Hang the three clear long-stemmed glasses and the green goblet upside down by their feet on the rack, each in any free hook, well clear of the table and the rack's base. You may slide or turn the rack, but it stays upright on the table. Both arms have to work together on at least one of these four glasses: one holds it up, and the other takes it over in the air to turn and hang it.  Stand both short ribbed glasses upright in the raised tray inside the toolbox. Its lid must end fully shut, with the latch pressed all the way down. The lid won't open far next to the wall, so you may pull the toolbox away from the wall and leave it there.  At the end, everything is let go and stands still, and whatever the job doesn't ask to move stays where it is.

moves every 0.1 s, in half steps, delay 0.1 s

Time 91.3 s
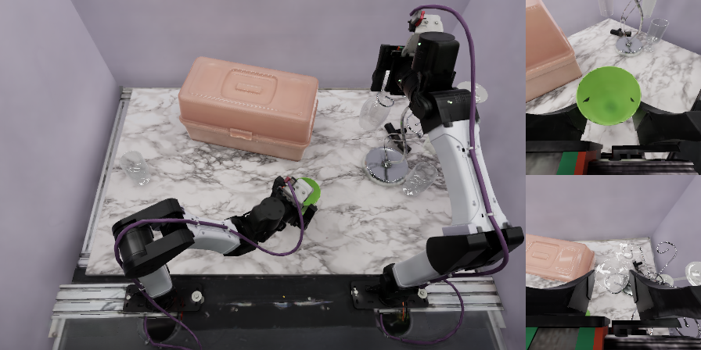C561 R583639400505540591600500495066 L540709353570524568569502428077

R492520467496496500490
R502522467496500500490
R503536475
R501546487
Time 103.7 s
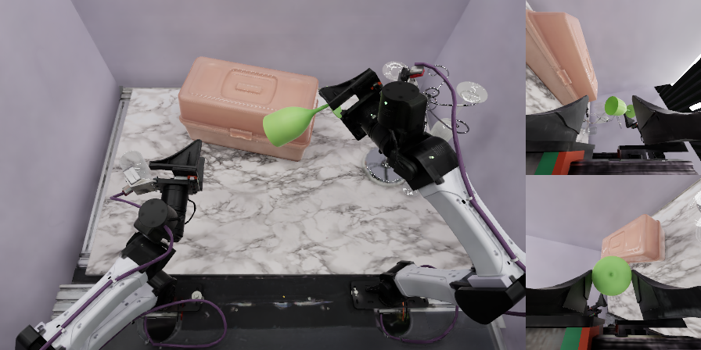C561 R548636376476530592564577492075 L470661363509487599512402486091

R614520444488498437490 L438632510475514585500
R615522442486498437490 L437624507477514581500
R616522440484500436490 L435616507480516578500
R614518439484500438490 L435606507483516577500
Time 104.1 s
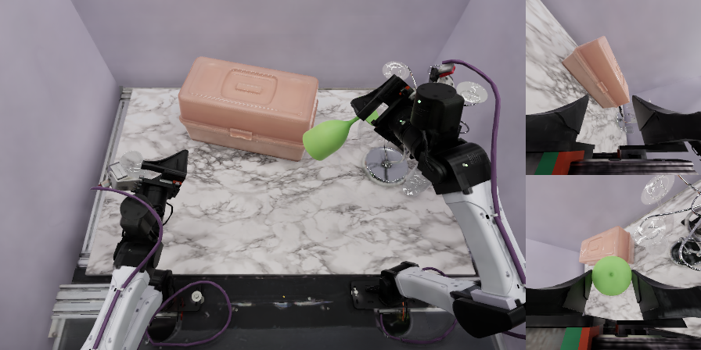C561 R567638371489539591581557486075 L455677366508501600548412497091

R612514439484498438490 L434606509483516577500
R613512441481498439490 L432594510487516577500
R611510447481498439490 L427580512495514578500
R605506451480498441490 L419570514499512579500
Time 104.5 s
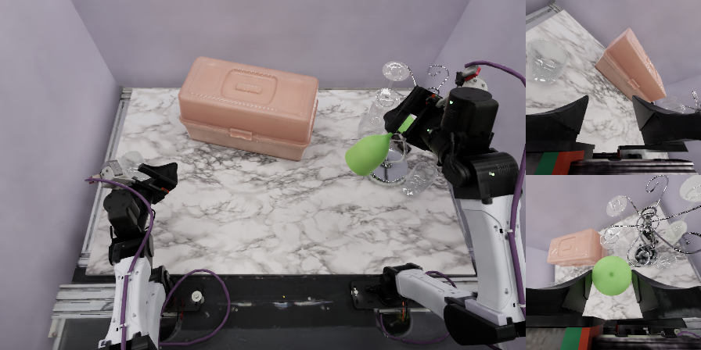C561 R586640365506546589592532477075 L441695368507518598574433507091

R586504461482494448490 L415564514503512581500
R569500467485492456490 L412558515505510581500
R535496475488490470490 L408552515506510582500
R511494483492490482490 L407550517506508584500
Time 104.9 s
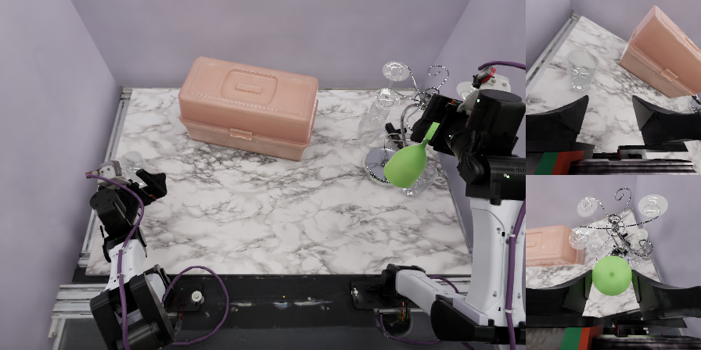C561 R601642361520550584596509472075 L427710369503528596591459508091

R497490486495490490490 L419532515509508576500
R494490489498492495490 L430518513512506569500
R493492491498494495490 L453494510514506551500
R493492491497494497490 L472480506514504536500
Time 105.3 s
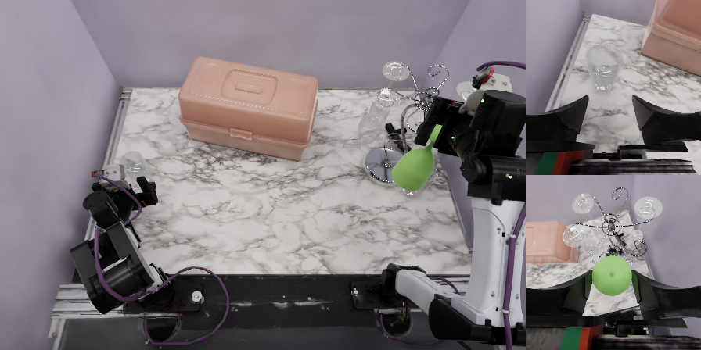C561 R603642360520550584596504474075 L415721371499531595599487506091

R495492491 L486474503513502522500
R498496495 L491480501509500514500
R498504499 L493486497507498509500
R497508501 L493490497506498507500
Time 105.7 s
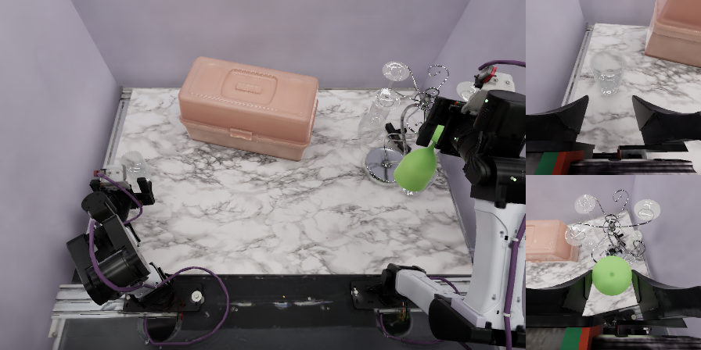C561 R603640358520550584597503476075 L412719372498527596600497503091

R499504502 L495492496
L498498495
L500500496
hold
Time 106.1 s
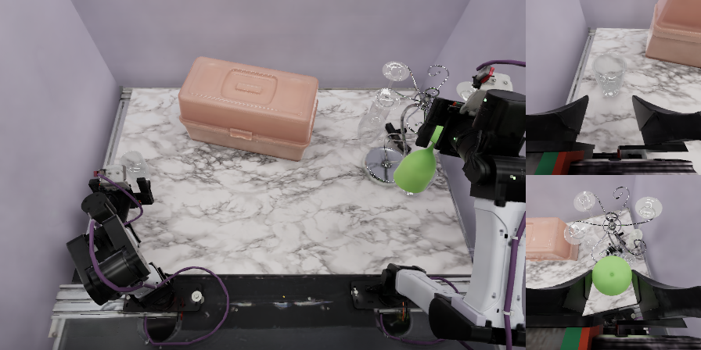C561 R602641358519551584597502476075 L412718372497525597600499504091

hold
hold
hold
L498504499
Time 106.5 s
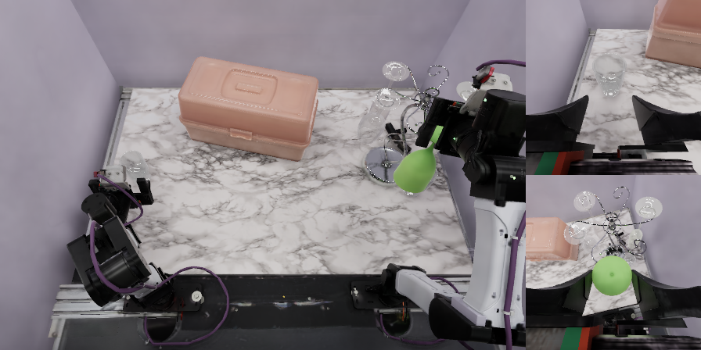C561 R602641358519551584597502476075 L412718372496525597600500504091

L499504497
L501504498
L501504498
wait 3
R507498520 L500504517
R513498539502502501490 L498506533
R520500559503504499490 L495510552
R525500572505506498490 L491500567
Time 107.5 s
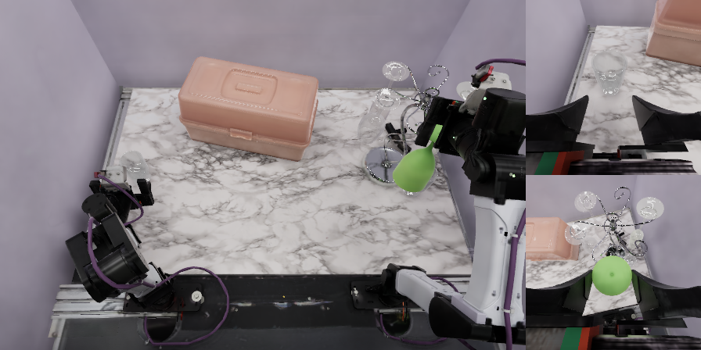C561 R602641360519552584597503477075 L412721372497527596600498504091

R530498572505506498490 L486486580507498505500
R532492566507508498490 L485480582509496504500
R528480554510506497490 L485480571509496504500
R521472549512504496490 L487482560507496503500
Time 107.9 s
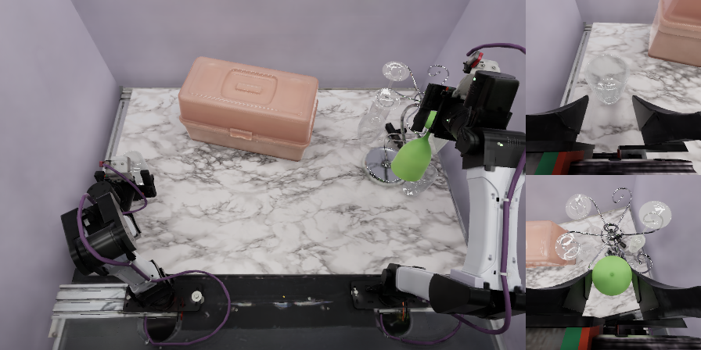C561 R605646371520555581597502474075 L412723381498529596600499502091

R510474547510500497490 L489482549507496503500
R499482547508498497490 L492482548508496501500
R486486542507494498490 L494484538506498500500
R480486535507492498490 L495486530506498500500
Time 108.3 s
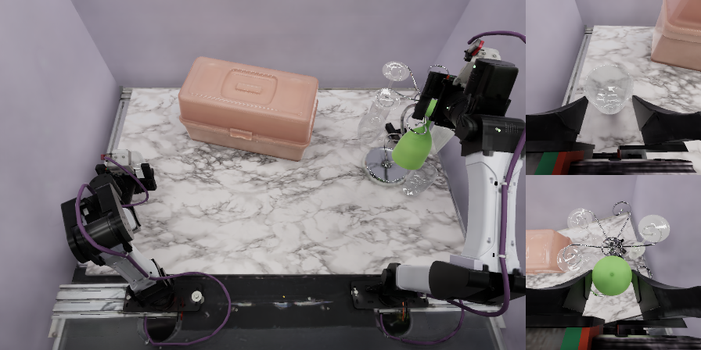C561 R606644378520554582597503474075 L411723386498529596600499503091

R473482526507490498490 L495482524506498500500
R470480522509490499490 L496482522506498500500
R467482513509490499490 L496482522506498500490
R465484506506490500490 L496482522506498500490
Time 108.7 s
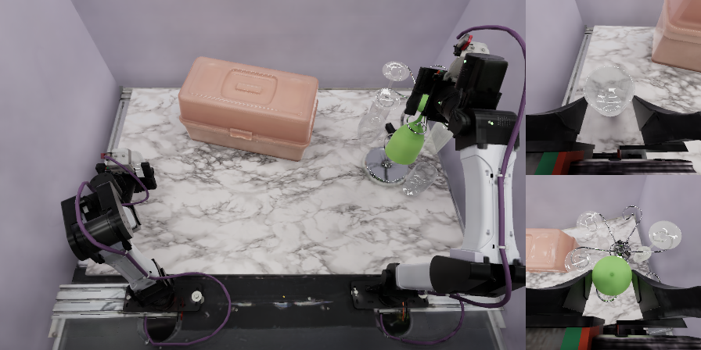C561 R602644382516553583598503480075 L411723387497528596600499503089

R471486497506492500490 L496486520506498500460
R476488491507492498490 L497492512504498501460
R481488484509494499490 L499498504502500501460
R478488479512494498490 L500498500500500500460
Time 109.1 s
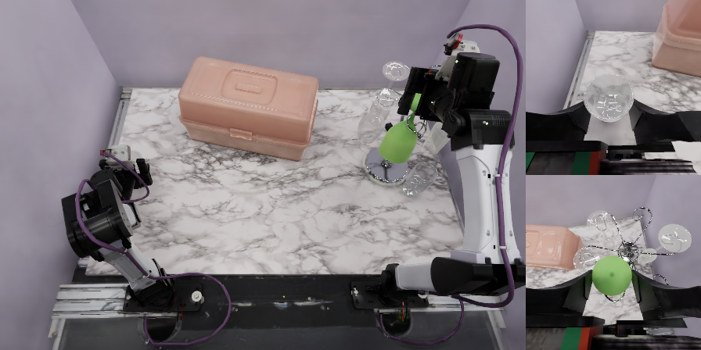C561 R598644382512553584599503484075 L410722389496526597600499504068

R480488475512494498490 L500498500500500500460
R482490476514494497490 L500498500500500500460
R487492478512496496490
R489496479512498496490
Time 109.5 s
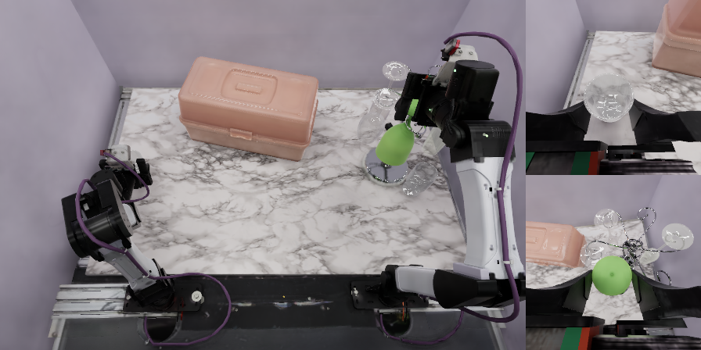C561 R594643378509549587599503488075 L410722389496526597600499504068

R494494478513498494490
R495496479513500494490
R499496476510500495490
R503494475510502495490
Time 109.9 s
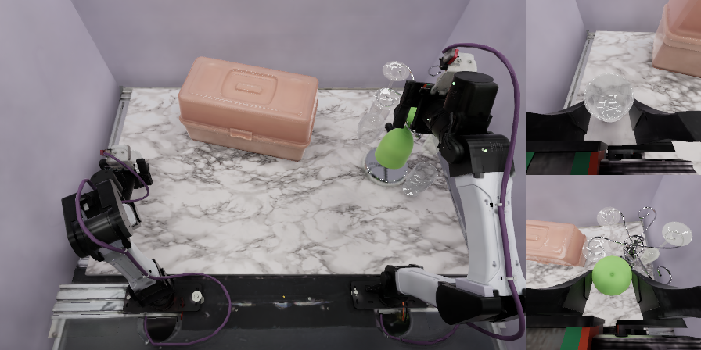C561 R593643374509545589599501489075 L410722389496526597600499504068

R512496479508504497490
R521500480505506498490
R527502487503508499490
R528506489500508500490
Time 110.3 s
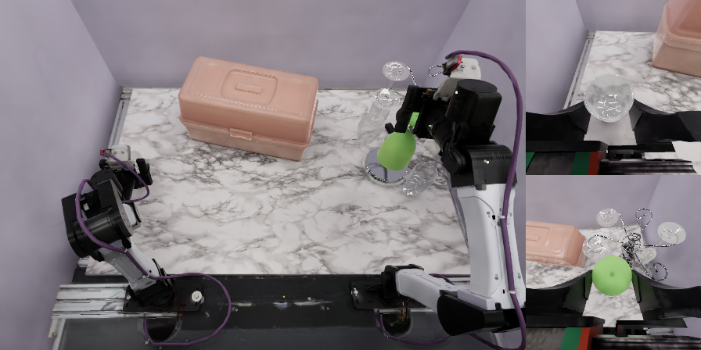C561 R594642372511542590599500488075 L410722389496526597600499504068

R524520492500508500490
R517532496
R510536497
R507520498
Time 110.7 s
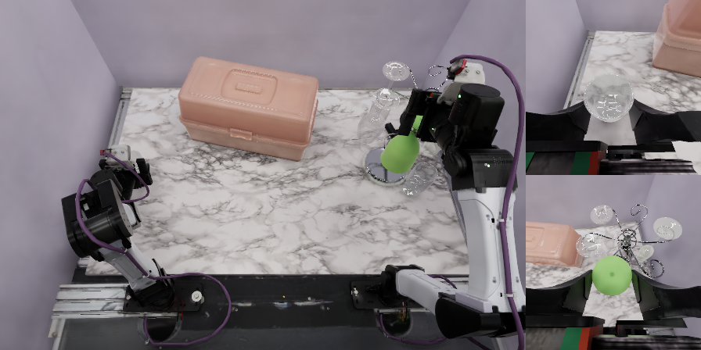C561 R596644370513543589599500485075 L410722390496526597600499504068

R508510501
R508510501505502498490
R509516499
R509520499
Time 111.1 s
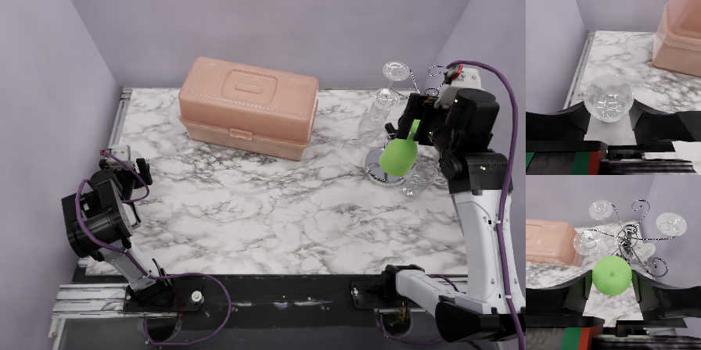C561 R596647370513543589599501485075 L410722390496526596600499504068

R508518501
R508512501
R508506501
R508502501
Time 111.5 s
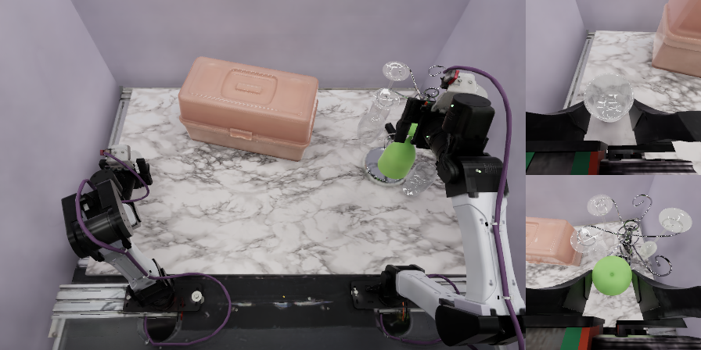C561 R596650370513544589599500485075 L410722389496526596600499504068

R509500499
R507500498
R507502498
R504500500
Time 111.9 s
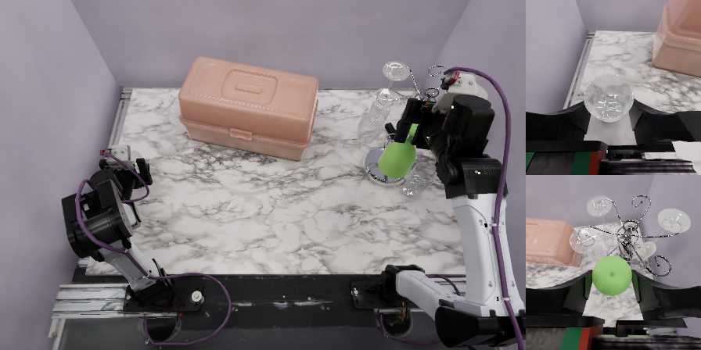C561 R597650370513542590599500485075 L410722389496526596600499504068

R504500500
hold
hold
hold
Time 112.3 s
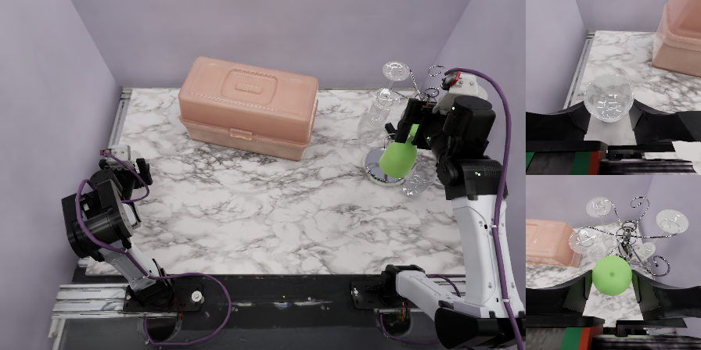C561 R597650370514542590599500485075 L410722389496526596600499504068

hold
R500502500500502500514 L500478500
R500502500500502500512 L502456501
R500502500499500502511 L527446496502504501490
L553442495506508502490
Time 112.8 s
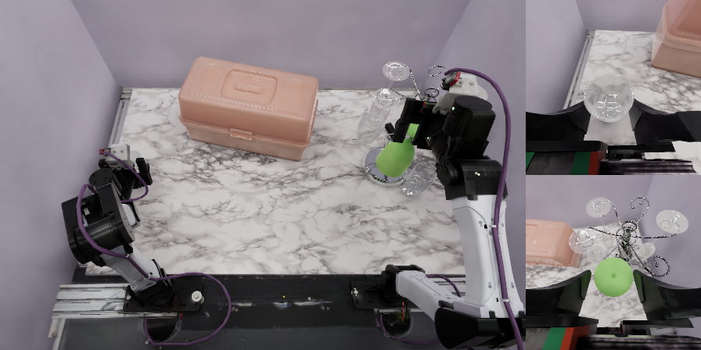C561 R597650371514541590599500485086 L411719389496527596600499504068

L558464495503508499490
L568490486497508497490
L572512477494506493490
L583520470494508493490
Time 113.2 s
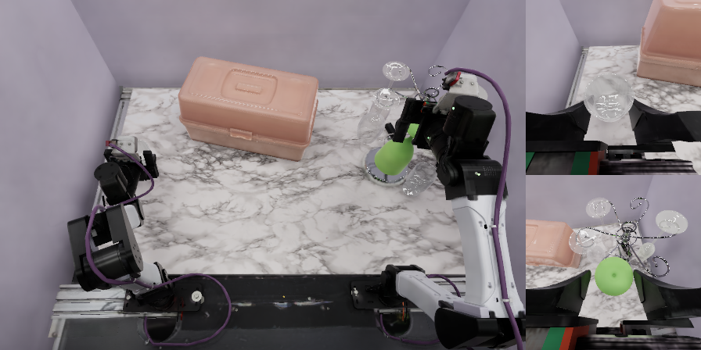C561 R597650371514541590599500485086 L420708390502521598600502498068

L559518476496504494490
L556512479497504497490
L557510480497502497490
L574510475497506497490
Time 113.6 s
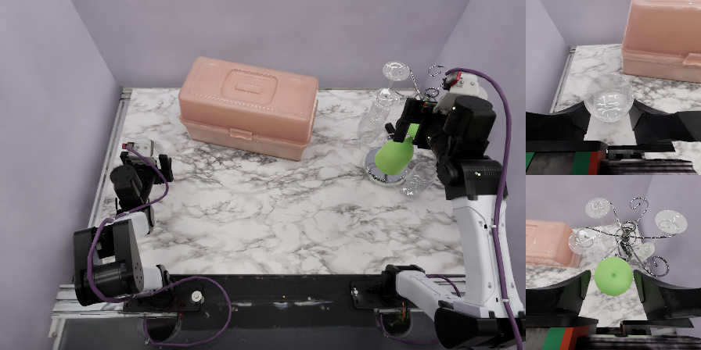C561 R598650371514541590599500484086 L432708387508522597600501492068

L560510478497506497490
R497488497 L553512480497502497490
R498474495 L554516478497500497490
R497460492 L570518476496504499490
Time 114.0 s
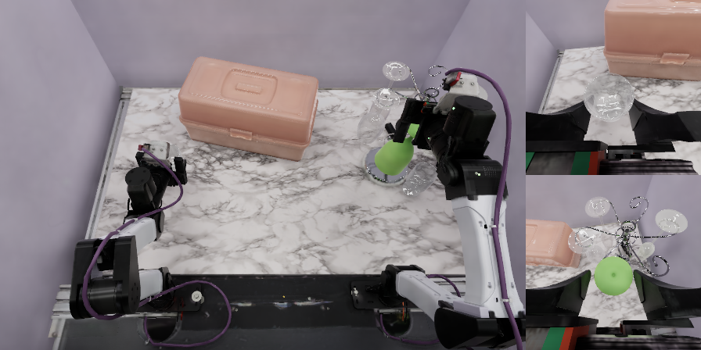C561 R598650370514542590599500484086 L444707385514520597599501485068

R498460495 L556516479
R495470479504498500500 L548514482496500499490
R493480463504496500500 L550516481496500499490
R490478449506496500500 L567518477496502499490
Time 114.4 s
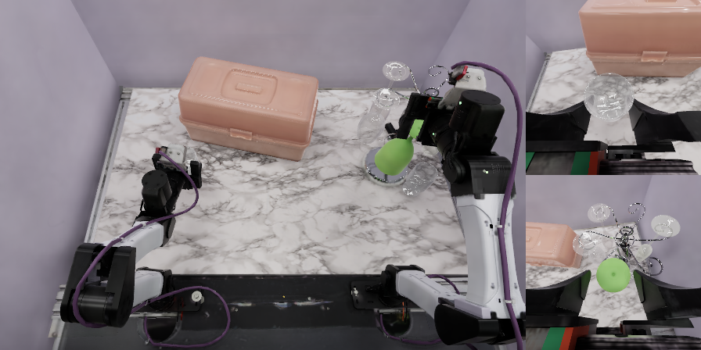C561 R597645369514541590599500484086 L456706382520520596598501479068

R492480456506496500500 L551518479
R497506452509494499505 L544518481498500499490
R505538448509492499505 L546518481498498499490
R508558441511488500500 L562518479498502499490
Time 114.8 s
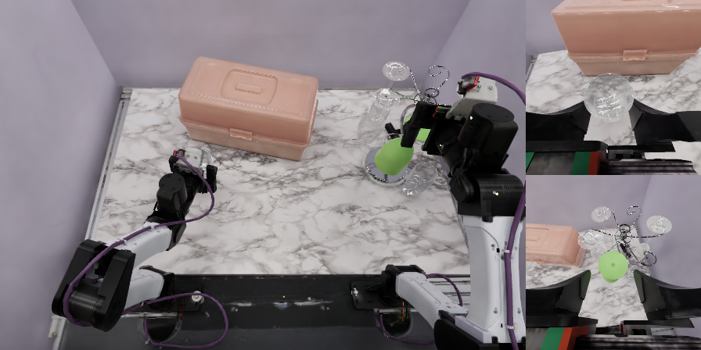C561 R597643361513537592599502485089 L467707380526521594596501474068

R504530457513488499500 L552516484
R502516479517484496500 L546516488498500499490
R502520494517482496500 L549510489501498498490
R509550499512482496500 L570508487501502498490
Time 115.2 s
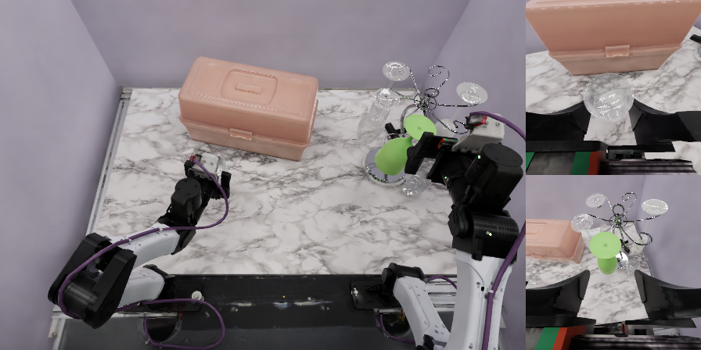C561 R600650351512532594599504486090 L478709375531523592595502468068

R505534498510484495500 L557500492
R499522502516480493500 L554490500504500495490
R502524507516478491500 L559480504507498492490
R513546505516480493500 L576482498507502492490
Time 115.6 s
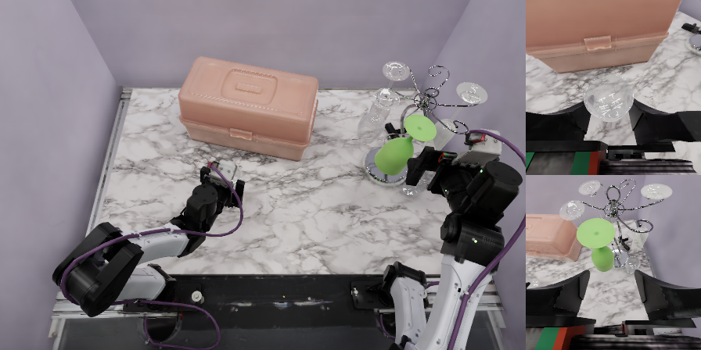C561 R603659350510530595599505488090 L488712371535526590593503463068

R509532504514484492500 L563486497506502491490
R507530509514478491500 L559488497505500493490
R508536514517476489500 L561486498505500493490
R521558512516478491500 L578490494505502493490
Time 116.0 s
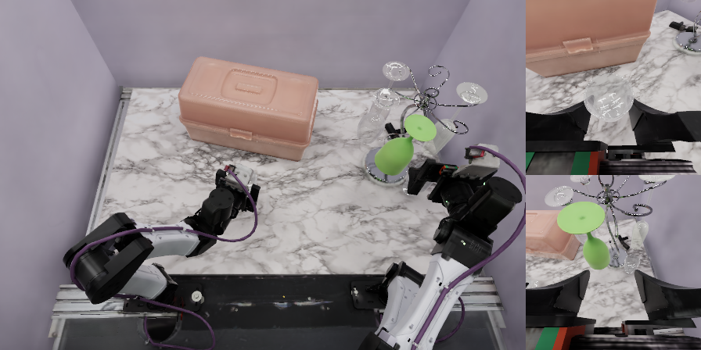C561 R608667349508527596599506490090 L499713368540527588590504458068

R515544510512482492500 L565492493503502493490
R512536513515480489500 L556494494503500493490
R515534517517478485500 L553494495503498493490
R525560518515480489500 L566496491502500494490
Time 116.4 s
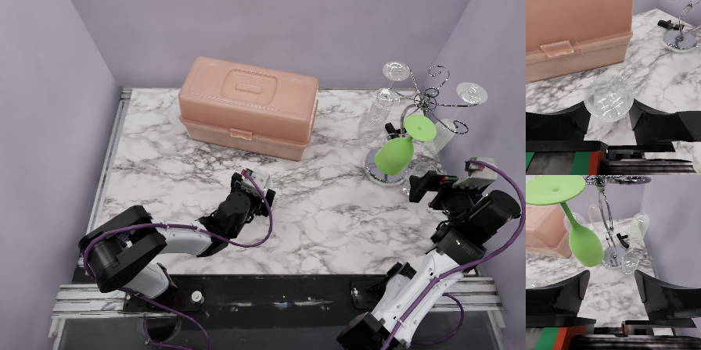C561 R612677350504523597600507494090 L509713365544527585588504453068

R522548515510484491500 L556496494502502494490
R521544517511484489500 L536510501502498494490
R524542520514484486500 L517524507502494494490
R526546517511486487500 L514530508502494494490
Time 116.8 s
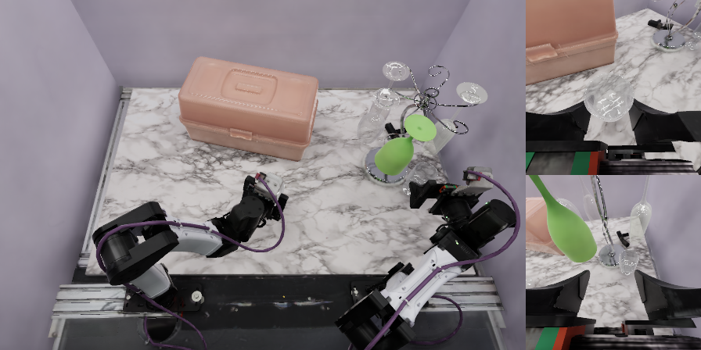C561 R616687351500521598600508498090 L517715362548528583586504450068

R529558518511486489500 L512528507503496493490
R531552521512484485500 L508520507504496491490
R532556521515484484500 L505514509504494489490
R531554521513486484500 L502518507504494491490
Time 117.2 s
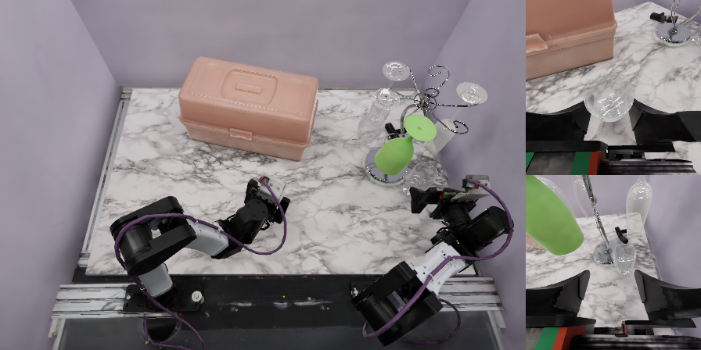C561 R622699354496519598599510502090 L519720362547529583586504450068

R521526517514488480500 L498514506503494493490
R518512515516488476500 L496510505502496494490
R516504515517488474500 L495506502502496494490
R515518512513490484500 L493506502501496496490
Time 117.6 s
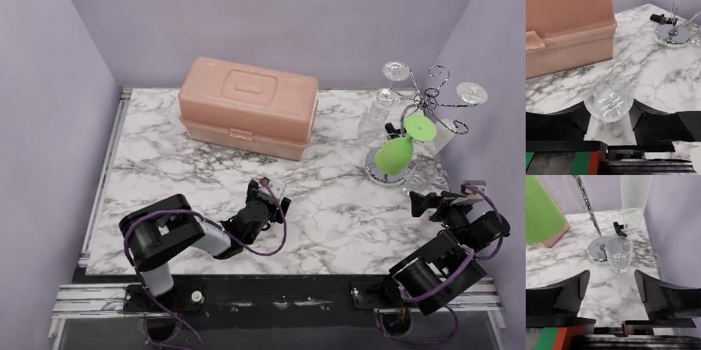C561 R626708356493517598599509506090 L519721363547527584587503450068

R507518509510490487500 L493508502
R505510509510492487500 L491510501
R503502508510492487500 L491510501
R504508506506492490500 L492510499
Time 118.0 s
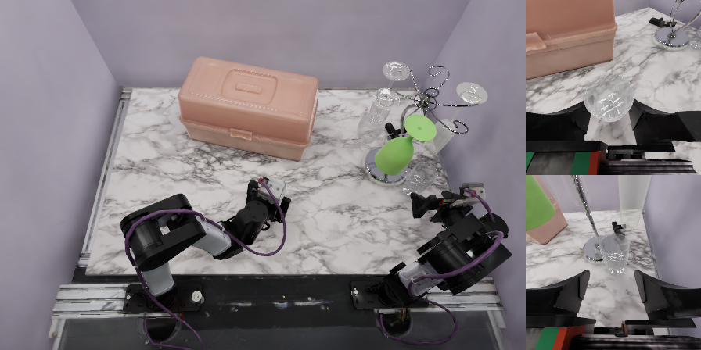C561 R628712357491514599599506508090 L520721363547526584587502451068

R502512505505494493500 L496506500
R503512503504494495500 L497504501
R502512505505494493500
R502510505504494495500 L498504499
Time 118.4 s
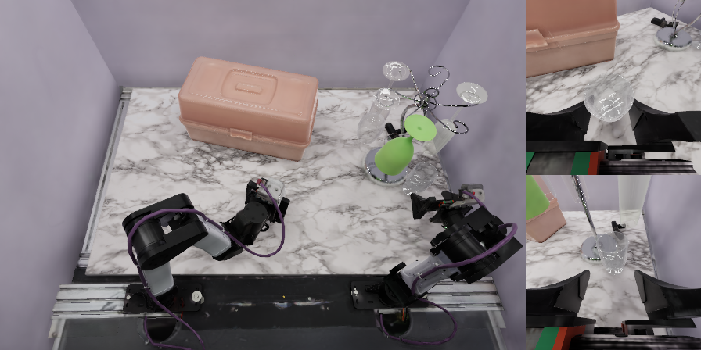C561 R629714358490513599599505509090 L519721363546525585588502452068

R500502504504494495500 L498504499
R499498502502496494500 L498504499
R499494502502496494500 L498504499
R499494502502496494500 L498504499
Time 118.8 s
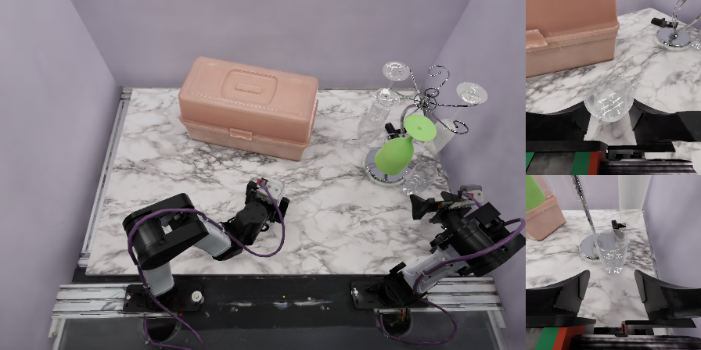C561 R630716358489513599599505510090 L519721363546525585588502452068

R499494502502496494500
R499494502502496494500
R499496502
R501496503
R501496503
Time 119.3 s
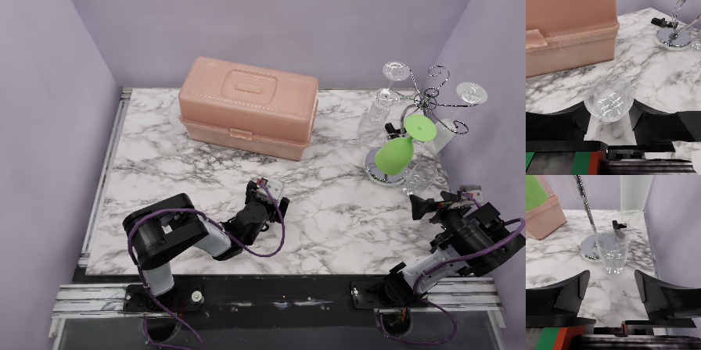C561 R629716358488513598599503512090 L519721363546525585588502452068

R502496501
R502496501
hold
hold
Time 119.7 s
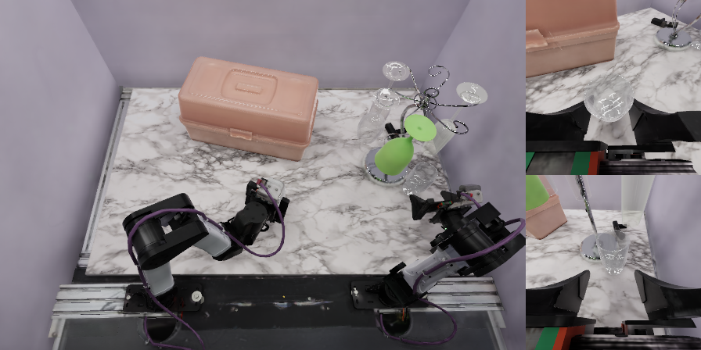C561 R629715358488512598599502512090 L519721363546525585588502452068

hold
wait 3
R500506517 L499502497500500500524
R498512532 L498502499500500500524
R497516551 L498502499500500500523
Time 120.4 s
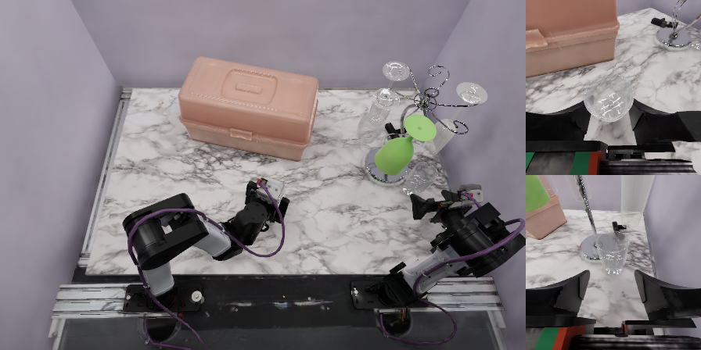C561 R630715359488512599599501512090 L519722363546526585588502452078

R496522559
R499516564499506504500 L504498501
R503512563501508503500 L504498501
R506508556501510503500 L504498501
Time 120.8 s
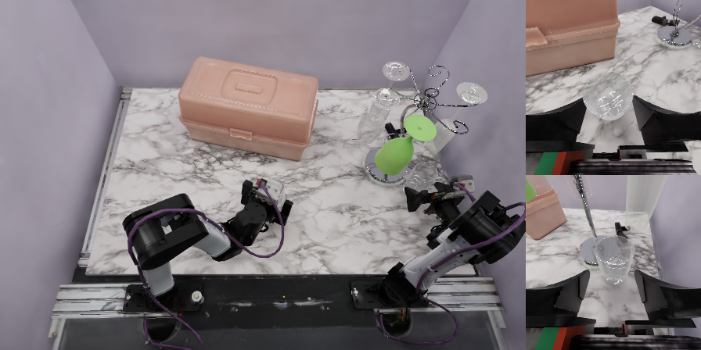C561 R628718367484513598599501516090 L518722363546526585588502452091

R507510543501510503500 L504498501
R506508535499510502500 L493490484
R505508532499508502500 L483484466
R504508523499508504500 L470474441
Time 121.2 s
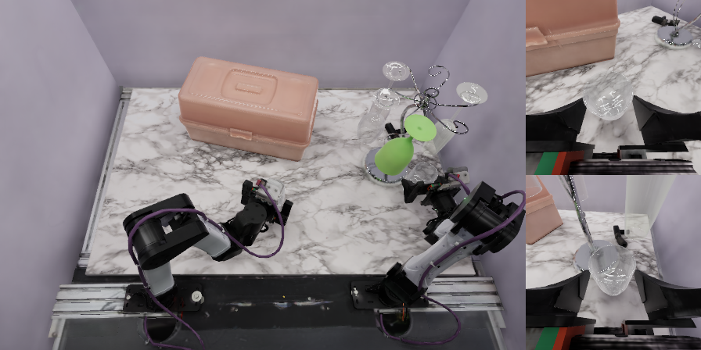C561 R628718374486512598599500514090 L518723362546526585588502452091

R503510514499506504500 L462460427
R504512506498506506500 L468464449
R502510505499506504500 L453474456501494503500
R502510505499504504500 L437490458500492506500
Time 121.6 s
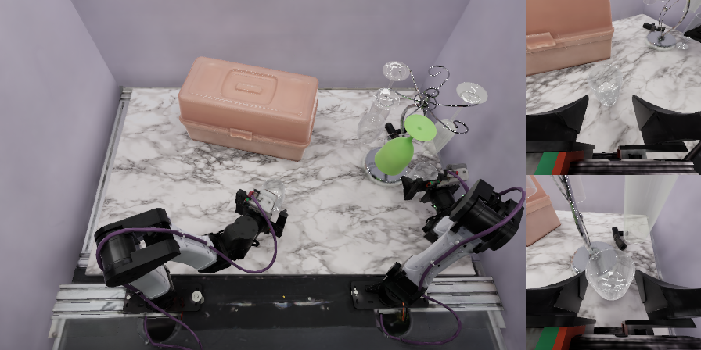C561 R628718376487512598599500513090 L515715353549522584586500450091

R500508504499504504490 L414500473503492510500
R499508504499502504490 L406492498508490507500
R499502502499502502493 L407496519512490509500
R499500502500502500460 L412502543513488510500
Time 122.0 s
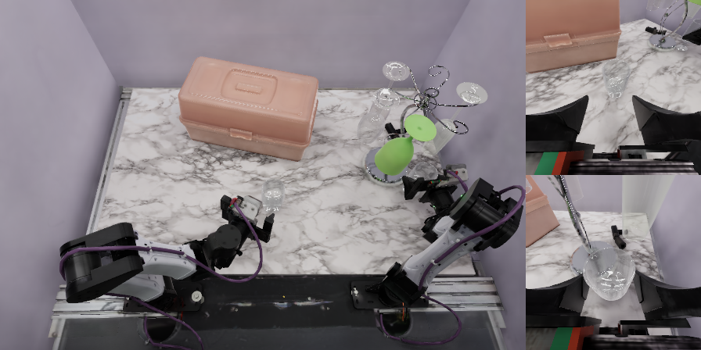C561 R628719376488513598599502512081 L504712349546519586588501453091

R500500500500500500460 L429496554514492508500
R500500500500500500460 L445486562516496502500
R498500499500500500460 L464482570515500500500
R498500499500500500460 L478484573514502497500
